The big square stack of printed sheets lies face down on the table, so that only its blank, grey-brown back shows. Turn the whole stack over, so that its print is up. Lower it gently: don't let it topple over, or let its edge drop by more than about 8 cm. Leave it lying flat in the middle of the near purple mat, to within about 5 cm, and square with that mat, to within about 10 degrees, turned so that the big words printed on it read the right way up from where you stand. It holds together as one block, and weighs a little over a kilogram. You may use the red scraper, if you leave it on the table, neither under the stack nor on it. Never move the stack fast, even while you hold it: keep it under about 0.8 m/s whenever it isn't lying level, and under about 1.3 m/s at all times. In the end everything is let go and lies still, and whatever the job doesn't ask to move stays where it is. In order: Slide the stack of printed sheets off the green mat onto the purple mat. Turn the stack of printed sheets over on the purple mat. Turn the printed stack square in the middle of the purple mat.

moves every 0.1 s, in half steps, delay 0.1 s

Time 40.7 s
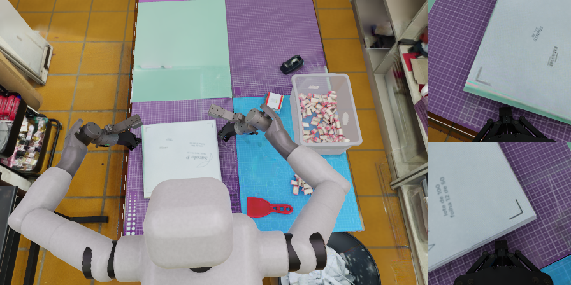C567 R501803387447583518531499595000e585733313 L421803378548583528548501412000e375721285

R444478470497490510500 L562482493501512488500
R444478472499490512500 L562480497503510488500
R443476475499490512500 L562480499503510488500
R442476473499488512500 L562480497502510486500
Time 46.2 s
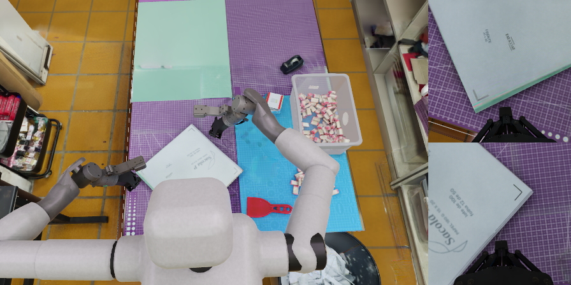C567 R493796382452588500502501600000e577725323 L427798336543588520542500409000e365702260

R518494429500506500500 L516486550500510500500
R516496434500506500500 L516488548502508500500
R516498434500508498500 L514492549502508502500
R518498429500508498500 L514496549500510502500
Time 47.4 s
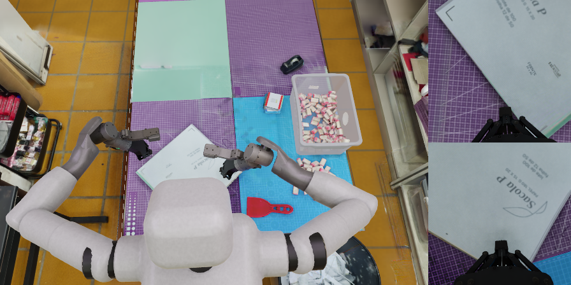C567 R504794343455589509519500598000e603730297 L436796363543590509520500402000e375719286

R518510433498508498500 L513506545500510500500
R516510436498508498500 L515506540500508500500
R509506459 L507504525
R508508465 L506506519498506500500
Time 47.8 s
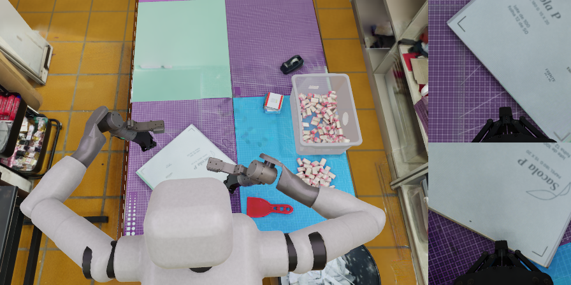C567 R507796331457590511525500597000e607731288 L439797372544590507514501401000e381722294

R510508469500504500500 L504508520498506500500e516488528
R508508469 L506508519500504500500e513484527
R507508473498504500500 L500506518
R506506479 L504504514500504500500
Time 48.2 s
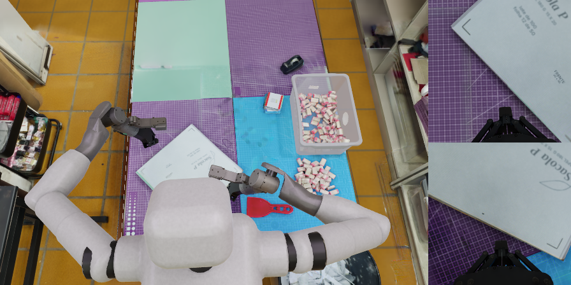C567 R509797325457590512527500596000e609731283 L440798375543590505511500401000e383721299

R504504481e508486499 L505504509
R502504486e508486503 L503504508
R505504491502502498500 L501504508498502500500
R505502489 L503502508e508484517
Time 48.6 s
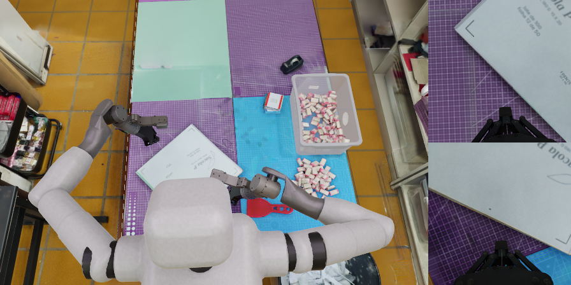C567 R510798322458590512528500596000e610729281 L440799377544590504509500400000e385720301

R502504484 L503504508500502500500e506482515
R503502492 L497502506
Re503490506
Re503492508
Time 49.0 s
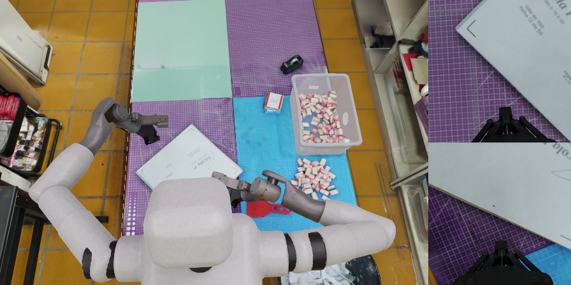C567 R511799320458590513529500596000e611729280 L441800379543590503508500400000e386718303

hold
hold
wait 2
R481524492 L505520493500504500500
R464548486 L510540487500508500500
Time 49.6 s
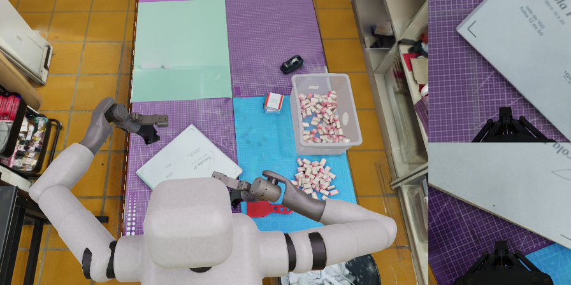C567 R510799320458590513529499596000e611729281 L441800379544590503507500400000e386719304

R467546478496502500500 L508542483498508500500
R479530494 L508530485
R485522508 L510522485
R486510516502500500500 L518516480
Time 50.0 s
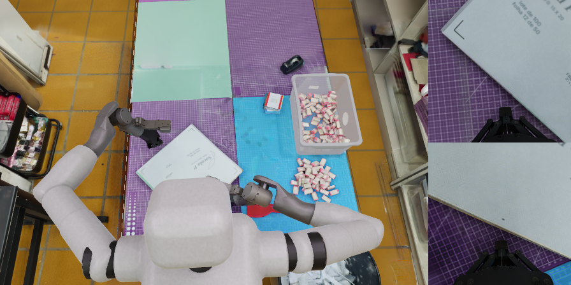C567 R504807319458590513530500595000e606735281 L443806376544590501503500400000e387721304

R486498520e493500523 L521510475498502498500
R486492520504500502500e497494525 L523506473496504497500e498492500
R485486528509500505500 L530508466491506495500e500494504
R495482545509498507500 L519504453493496495500
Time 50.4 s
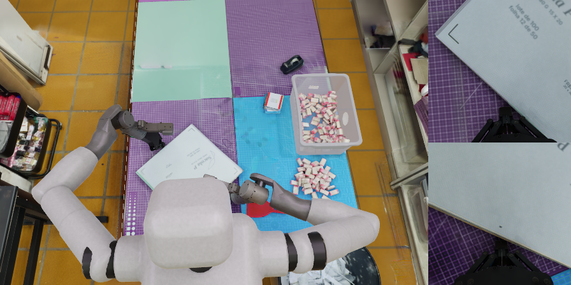C567 R503808320458590513530500596000e605735285 L445807375544590502504500400000e386721302

R505480562509494509500 L507500441493486493500
R514480585511494507500 L499500424493476491500
R516480597511494507500 L503498421495472489500
R506480602509492507500 L510496412495478489500
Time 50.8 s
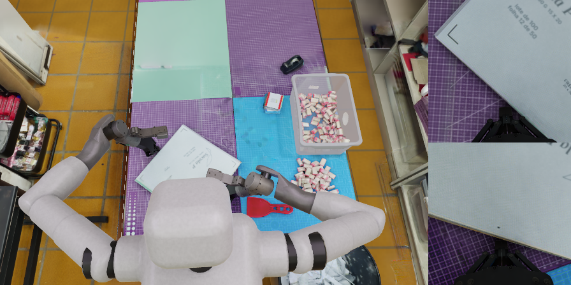C567 R506808327455589509525502597000e607731288 L439807369543589511522501403000e379719294

R500480601507492507500 L517494409495484489500
R491480574509496507500 L530494430495494489500
R482482567507494507500 L538492431497500488500
R470482568503490512500 L535490425499498488500
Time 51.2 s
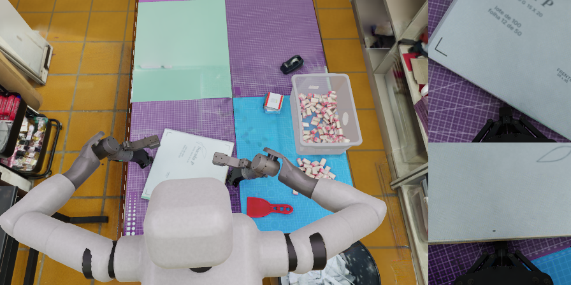C567 R511808342455589509522502598000e606728294 L433807358542589518537501407000e372716281

R474482568505494509500 L542488430496502486500
R469482564503494508500 L554488431498496486500
R455484564501488510500 L552486431501486488500
R457484558503490510500 L556486433499492488500
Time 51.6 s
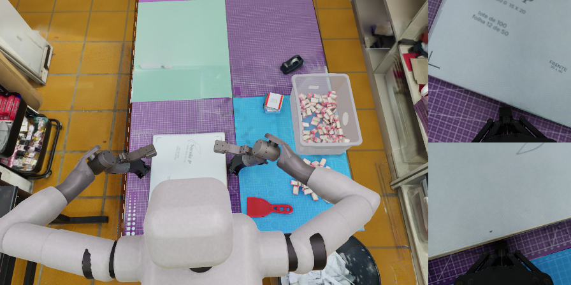C567 R511808355453588507519502598000e602728301 L432807348541588524546503411000e368712272

R449486548501484510500 L565486438500498486500
R437488546497476510500 L564484442503498488500
R440486537499480510500 L564484448501502488500
R434486534499478510500 L569484451501506488500
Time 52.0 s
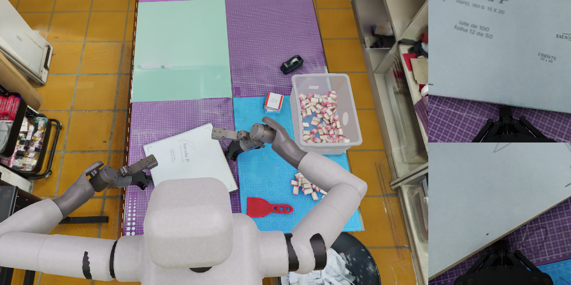C567 R508809368452588505512501599000e594728310 L435807338540588527553502415000e367708266

R423490531497470510500 L563484456505508489500
R500500500500500500500 L500500500500500500500
R500500500500500500500 L500500500500500500500
R512504478492490503500 L499502510
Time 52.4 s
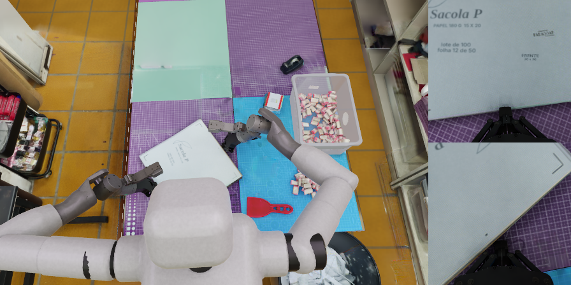C567 R506808374451587503507500600000e589727315 L441805333543586528551502414000e366707264

R498498502 L497500508
R500498496 L497498506
L497496506
L495496505
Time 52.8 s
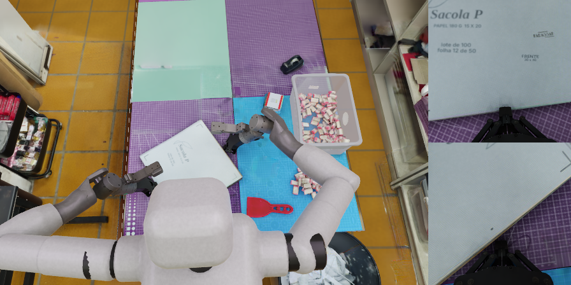C567 R507808373451587501504502600000e590727314 L441805333544586526551501414000e366707264

L494494503
L496496502
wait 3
R511488507 L487486493
R522476513 L474474487
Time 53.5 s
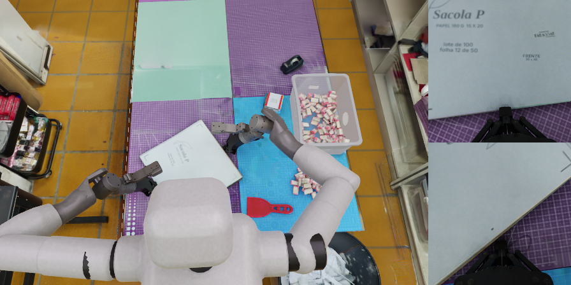C567 R507808373451587500504502600000e590726314 L441804333544586527551501414000e366707264

R513452488502506498500 L486454518500514502500
R499432458503512496500 L504436552498528504500
R488448435504508498500 L510450579502526504500
R490476431502508500500 L510474583504522502500
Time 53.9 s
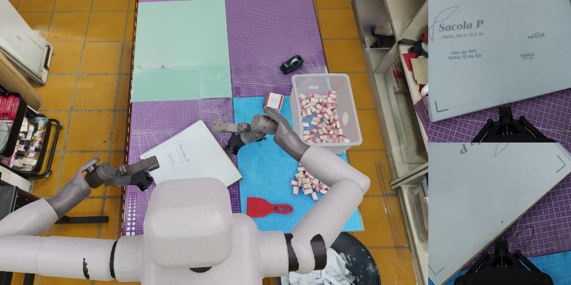C567 R508798367452588503509502600000e596724311 L439796337545587520539501408000e366705265

R492488432500508498500 L509486575500520502500
R490492433500508498500 L509490575500520502500
R488494431500508500500e518522462 L511494577500520502500
R490498431500508498500 L511498573500520502500
